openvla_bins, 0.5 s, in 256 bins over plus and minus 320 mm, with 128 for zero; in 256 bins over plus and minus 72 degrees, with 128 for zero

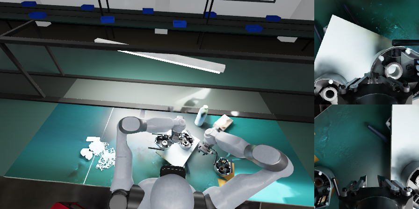R 355 396 1124, -2 64 77, -78 -49 39, 27. L 121 329 1161, -9 65 75, -97 -24 9, 5. Camera 1240, 3 -67 -74

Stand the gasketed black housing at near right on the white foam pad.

155 146 121 128 84 74 92 138 137 142 127 132 134 0
